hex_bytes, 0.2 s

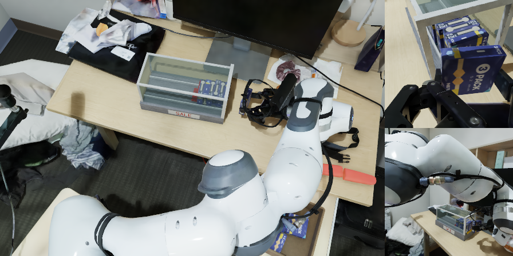R 189 1001 574, -75 50 44, 54 7 84, 69. Camera 1122, 0 90 43, 100 0 0

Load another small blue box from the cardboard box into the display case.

81687088F83D8467A137E
